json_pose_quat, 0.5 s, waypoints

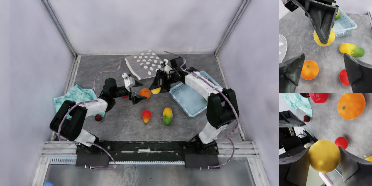R 309 -50 175, 13 76 -63, 8 -64 -76, 56. L 287 19 191, 24 -97 -5, -97 -24 0, 89. Camera -165 16 950, 50 2 -87, 0 -100 -3
{"right": {"position": [0.309, -0.050, 0.175], "rotation": [0.422, -0.903, -0.007, -0.078], "gripper": 0.056}, "left": {"position": [0.287, 0.019, 0.191], "rotation": [0.425, 0.569, -0.448, 0.543], "gripper": 0.089}}

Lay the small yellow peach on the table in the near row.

{"right": {"position": [0.312, -0.044, 0.179], "rotation": [0.442, -0.892, -0.031, -0.089], "gripper": 0.049}, "left": {"position": [0.286, 0.022, 0.185], "rotation": [0.424, 0.578, -0.437, 0.542]}}
